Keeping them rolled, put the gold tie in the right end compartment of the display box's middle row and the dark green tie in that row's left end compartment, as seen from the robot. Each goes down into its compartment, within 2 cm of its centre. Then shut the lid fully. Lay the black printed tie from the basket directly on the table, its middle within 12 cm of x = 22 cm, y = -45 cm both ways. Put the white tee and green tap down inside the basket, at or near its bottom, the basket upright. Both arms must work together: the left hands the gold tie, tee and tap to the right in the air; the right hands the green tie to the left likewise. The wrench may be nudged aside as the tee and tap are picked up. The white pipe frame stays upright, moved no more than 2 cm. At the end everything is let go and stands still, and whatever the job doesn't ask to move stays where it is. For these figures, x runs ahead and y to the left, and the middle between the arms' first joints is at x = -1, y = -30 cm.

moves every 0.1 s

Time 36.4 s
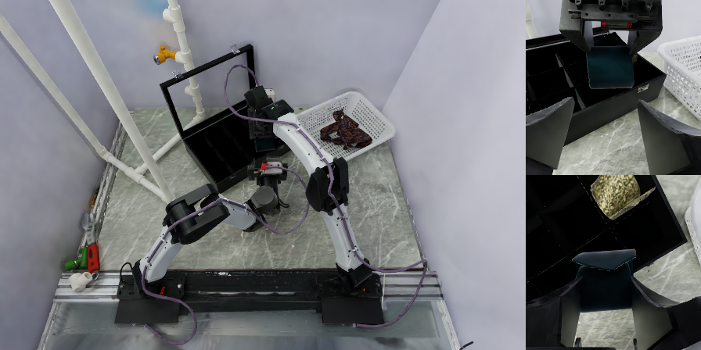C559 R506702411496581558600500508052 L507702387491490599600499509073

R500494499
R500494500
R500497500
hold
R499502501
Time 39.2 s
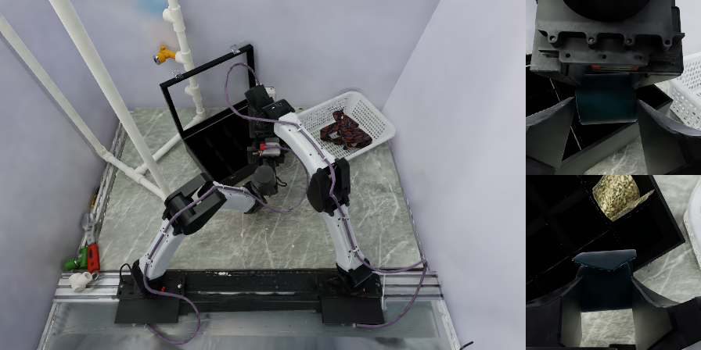C559 R505700411495580559600501508052 L506699403493489599600499507060

L499501502500499500471
L499500501500499500491
R500502499 L499500500500499500491
R500502499 L498500500500499500491
R500502499499500500523
R500502499499500500523
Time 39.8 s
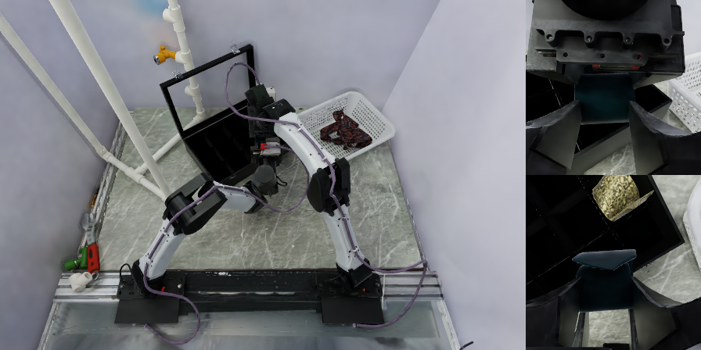C559 R506699411495580559600501508063 L506699403493490599600500507051

R500502499499500500519
R500502500
R499502500 L500497499
R499502500 L500497499
R500503500 L500497499
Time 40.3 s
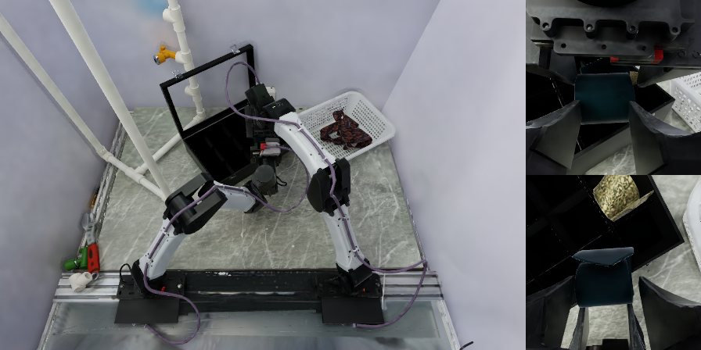C559 R506699411494580559600501508074 L505700403492490599600500508051

R500499496 L500497499
R501494492499500501500 L500497499
R503488487499499503500 L494497498
R505481484499499506500 L488498497
R512480486500498505515 L478498496
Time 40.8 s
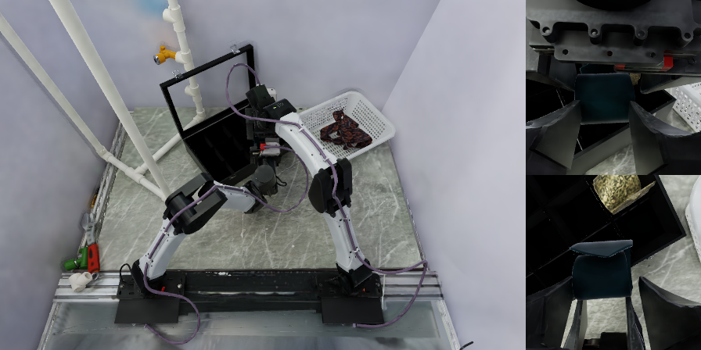C559 R506698408493582557600502510075 L504701403492490599600501508051

R518479493501497504515 L469499495
R526485500502495502511 L462493494
R535492507502493501500 L461485494503502497490
R542496509501491499500 L462482493503501495490
R543494509502489499500 L464484493502500495490
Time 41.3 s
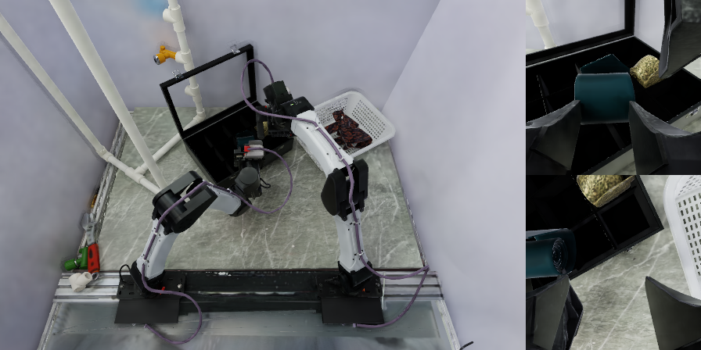C559 R517695407489583555599505513088 L489704402488493599599505512051

R541490509503488499500 L466487495500496495490
R539490506504487499500 L468491495497493496490
R538489506504486499500 L468494496494489496490
R538491506504486499500 L466499495490484498490
R539492507503486499500 L462503495487480499490
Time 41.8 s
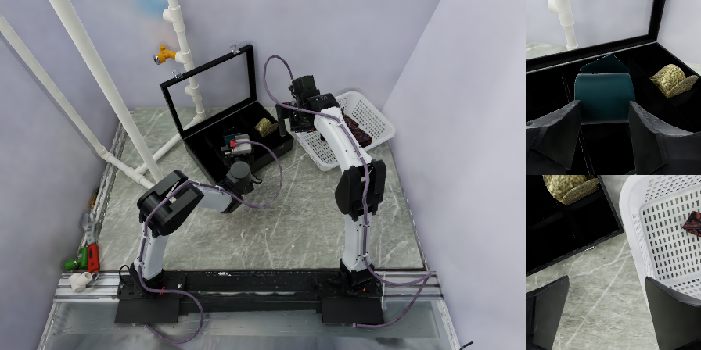C559 R534693410484583554597504523088 L479701402477498597597501523051

R540493506503486498500 L460506495485478499490
R540494505502486498500 L460503497485476499490
R539494503502485498500 L460500496486476499490
R539493501501485498500 L461500494487476499490
R539492501501485498500 L461503491487477500490
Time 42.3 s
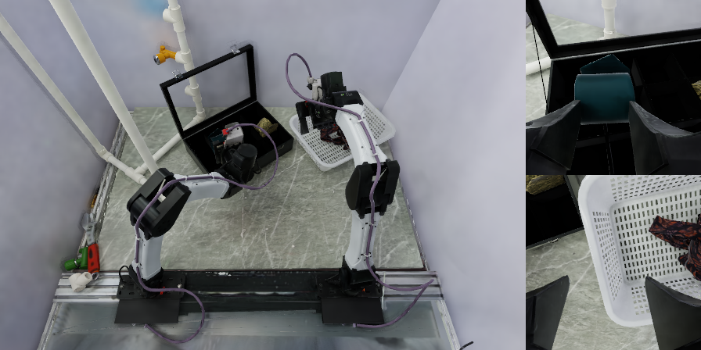C559 R550693413480583552594502533088 L468701403454513588589505546051

R538491502502485498500 L464505489488480501490
R537492503502485499500 L466505488489482502490
R537498503500485499500 L473505487491487503490
R536502503498485499500 L480506487494491504490
R537507504497485498500 L485507488496494505490
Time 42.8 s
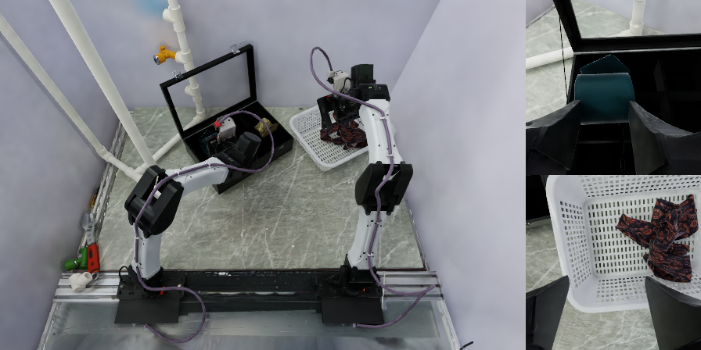C559 R567686415476581553590498543088 L461701403443522579582507557051

R537513502496485498500 L488506490497495505490
R536517500496487499500 L490503492498495504490
R535517500496488500500 L490502493499496504490
R533520501498490502500 L492501495500496503490
R532523504499492502500 L495500498501498502490
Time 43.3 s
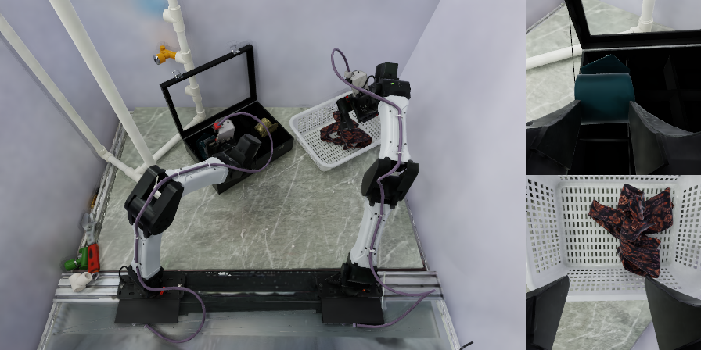C559 R583688417474582550586497551088 L459702401440522577580511560051

R532528503499494503500 L497500499
R529530504500495503500 L498501499
R521529505499496504500 L499502500
R517528506500496504500 L500502500
R514525508501496504500 L500502500
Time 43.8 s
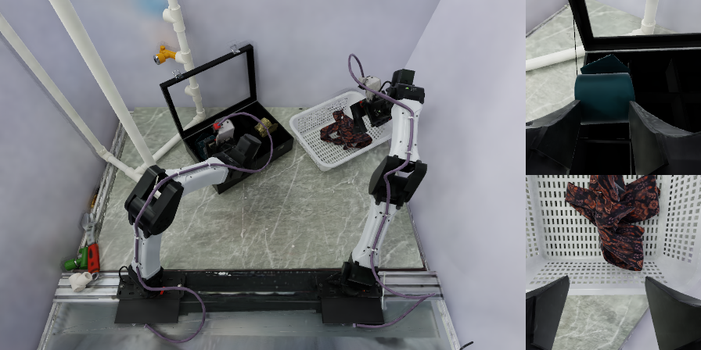C559 R594693417472582551586497551088 L459702401439521576579511561051

R512523507501496503500 L500503500
R512522506500497503500 L499503500
R508522505500497503500 L499502499
R506522504499497503500
R505520504500497503500
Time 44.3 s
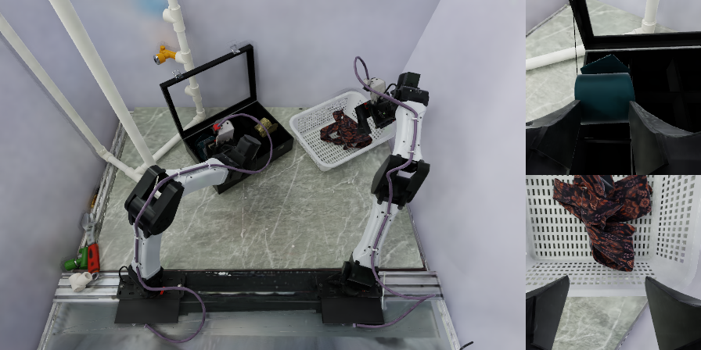C559 R598696419472581552586497551088 L458702400439521576579511560051

R506519504500497503500
R508521504499497504500
R508522503499497504500
R506521503499497504500
R502515503500497503500
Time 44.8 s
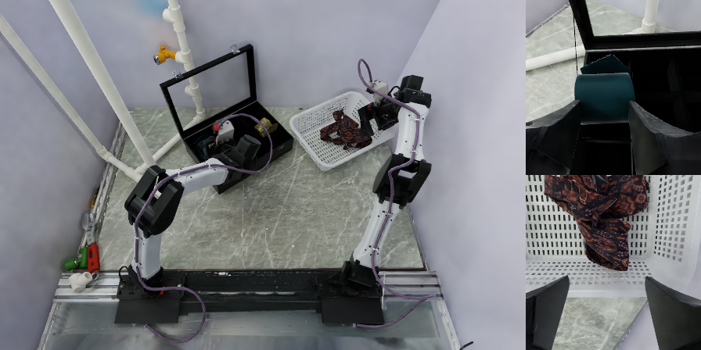C559 R601699419471581552586498551088 L458702400439521576579511560051

R499511503500497503500
R498511503500497503500
R498511502500497503500
R498511502500497503500
R498511502499498502500
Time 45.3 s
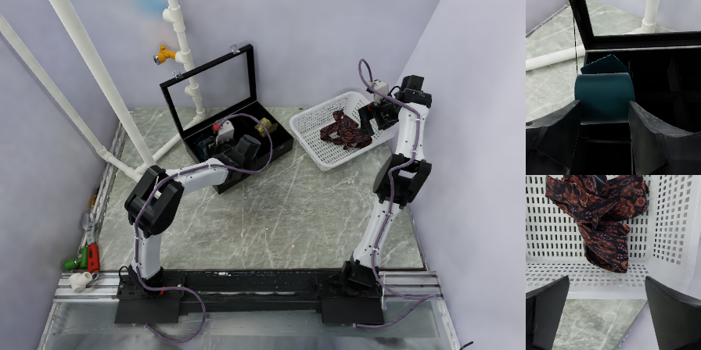C559 R601699420470580553585498553088 L458702400439521576579511560051

R499511501
R500510499
R500505499
hold
R501497499
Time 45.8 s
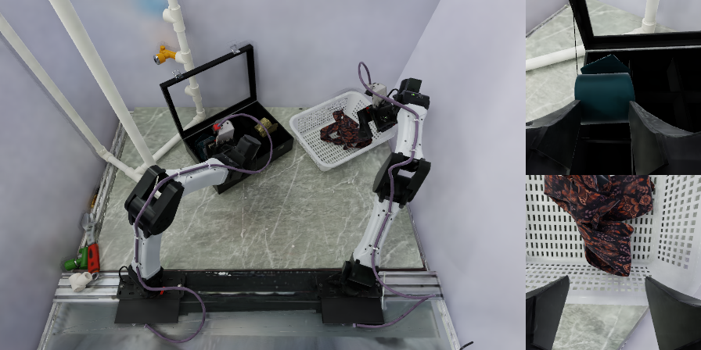C559 R601702420468580551585500553088 L458703400439521576579511560051

R500497500
R501497500
R500497500
R500497500
R500497500
R500497500
R500497500
R500497500
R500497500
R500497500
R500497500
R500497500
R500497500
R500503501 L499504500
R499508502499500499500 L499509500500499501490
R497517503497500497500 L498517500
R496526504494500496500 L499522502
R497534505493500496500 L499528504
R495542507492500496500 L500532505
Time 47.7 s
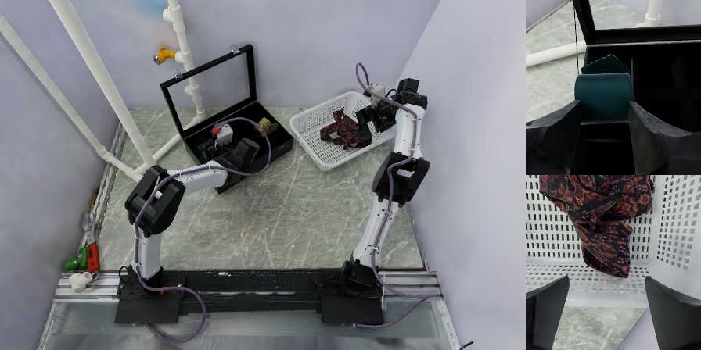C559 R601705420470582549585499553088 L457707400439521576579511561051

R495545508492500496500 L501533506
R496542509494501496500 L501532505
R498532507496501497500 L502524504
R498529506496501497500 L502519503
R498529505496501498500 L501518503
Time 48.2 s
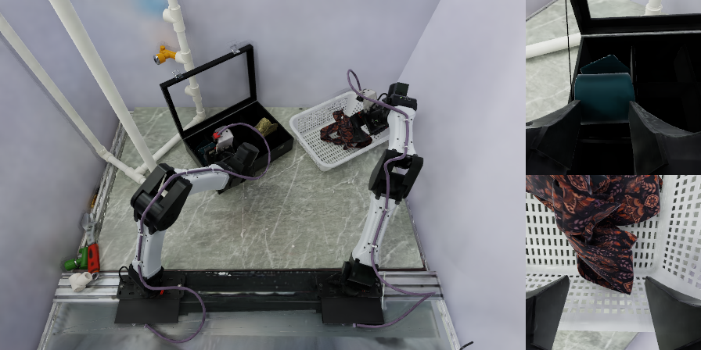C559 R599713423472584546584498554088 L457712400439521576579510561051

R497532504495501498500 L501518502
R496532503495501499500 L500519502
R496528501495501499500 L500518501
R497527501495502499500 L500517501
R497527501495502499500 L500517501
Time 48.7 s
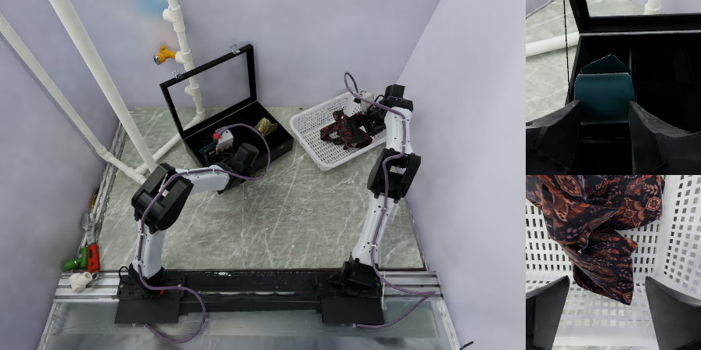C559 R599716424473585546584498554088 L458713401439520576579509561051

R497529501494502499500 L500517501498500502490
R496529500494501499500 L500516501
R496526499495501499500 L500515501497500502490
R497520499496501499500 L500515501497500501490
R498516500497501499500 L499514501496501500490
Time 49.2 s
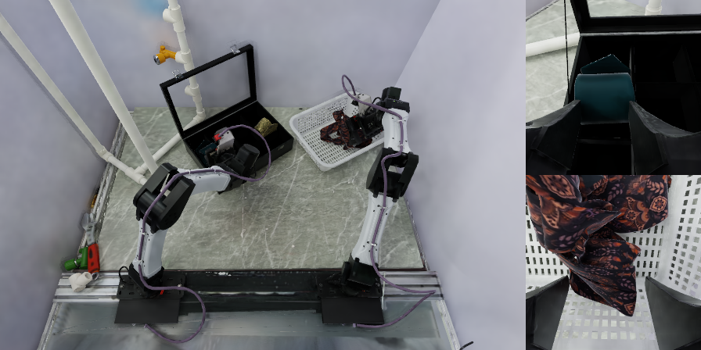C559 R599720425473586544584498554088 L458713401438519576578509562051

R498515499496501499500 L499514501496501501490
R498515498496501499500 L499514501496501501490
R498515498496501499500 L499514501496501501490
R498514499497501500500 L499514501496501501490
R498511499 L499514501496501500490
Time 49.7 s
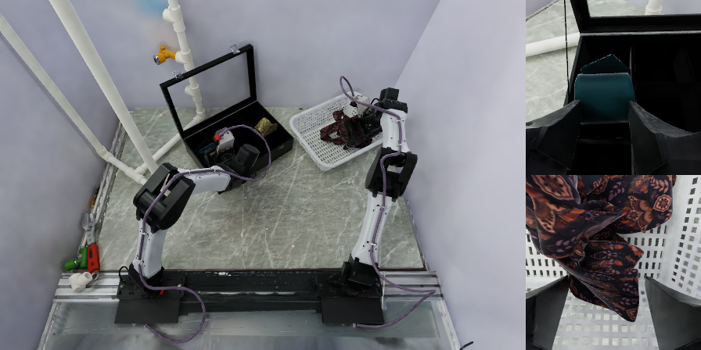C559 R598723425474587543584499554088 L458713401438519576578509562051

R499507499 L499514501496501500490
R500504499 L499514501496501500490
L499514501496501501490
L499514501496501501490
L499514501496501501490
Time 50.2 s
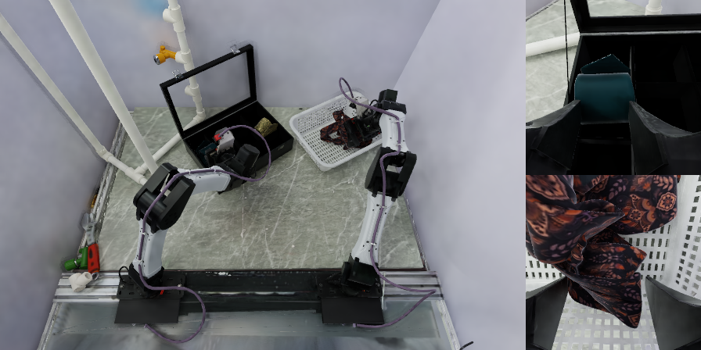C559 R598724425474587542585500553088 L458713401438519576578509562051

L499514501496501501490
L499514501496501500490
L499514501496501500490
L499514501496501500490
L500514500496501501490
L501513499496501501490
L501513498496501501490
L502513497496501501490
L503513497496501500490
L503512496496501500490
L503512496496501501490
L503511497496501501490
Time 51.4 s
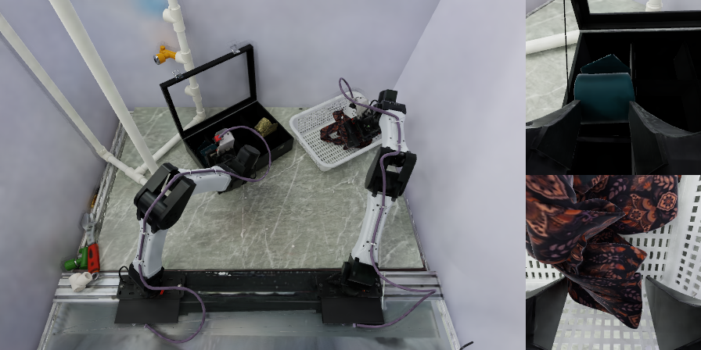C559 R598724424474587542585500553088 L458715400438519576578509562051

L502509498496501501490
L502507498
L502505498
L502503499
L503500500
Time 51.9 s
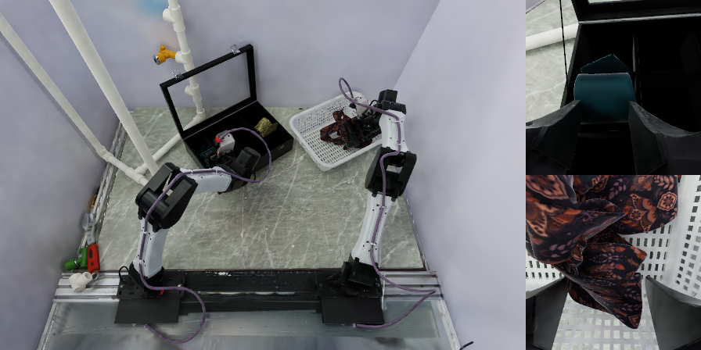C559 R598724424474587542585500553088 L458718399438522575578513561051

L503497501
L503496502
L503495502
L502496502
L502496502
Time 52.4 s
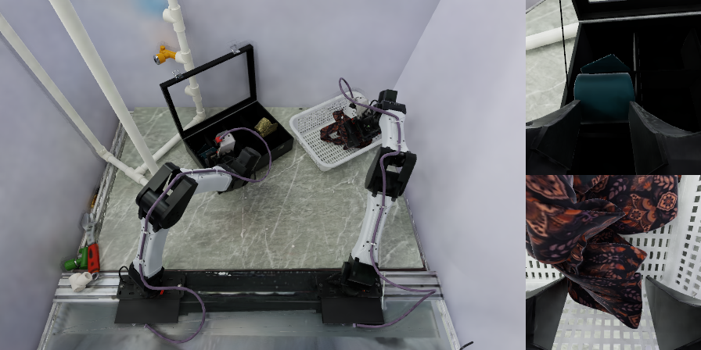C559 R598724424474587542585500553088 L458718399438522575578513561051

L501496502
L501497502
L501497502
L501497502
L501497501
L501498501
L501498501
L500498501
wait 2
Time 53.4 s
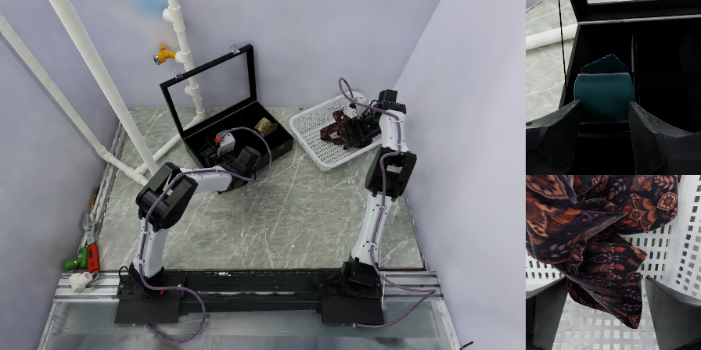C559 R598724424474587542585500553088 L458717400438522576578512561051

hold
hold
R500499500500500500460 L500499500500500501517
R500499500500500500460 L500499500500500501517
R500499500500500500460 L499499500500500501514
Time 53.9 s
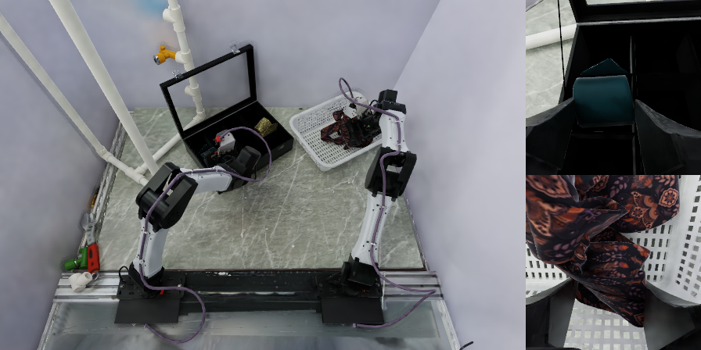C559 R598724425474587542585500553068 L458717400438521576579511561066

R500499500500500500460 L498500499
R500499500500500500460 L498500498
R500499500500500500460 L499501498
L499501498
L498501498
L498501498
R500493499 L498501498
R500488499 L498501499
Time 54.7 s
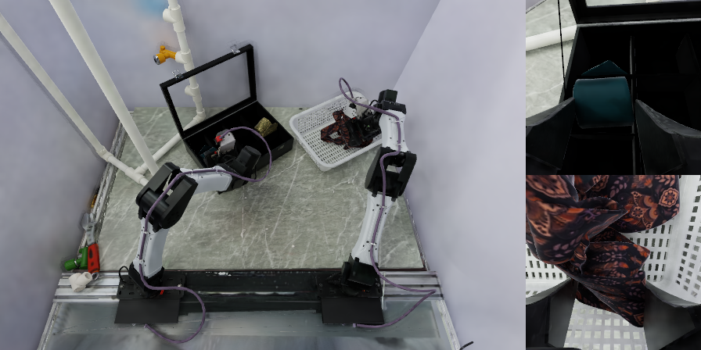C559 R598724424474587541585500553068 L458717400438521576578511561067

R500476499502500501490 L499494497
R501465500504500502490 L500487496
R501456501507500503490 L502478492499501499500
R500448501510499505490 L505467490499502497500
R501442500512500506490 L509461486499506493500
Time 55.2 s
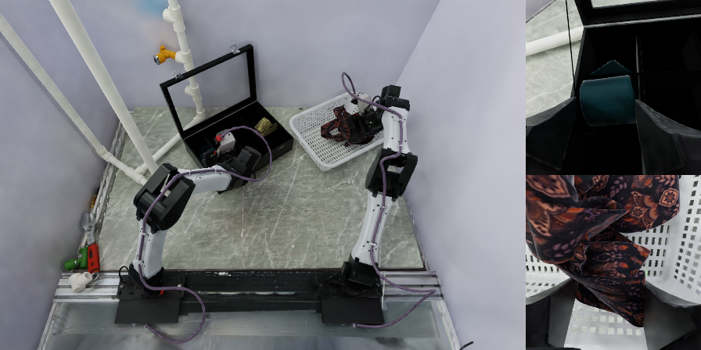C559 R597718424471586542584502554068 L458714398438522575578516560067

R502435500514500506490 L511461482498510490500
R502430502516500506490 L512471476494514487500
R500433503516500505490 L511486472490517487500
R498445502513499505490 L509501474488516490500
R498455501511500504490 L510508476488516491500
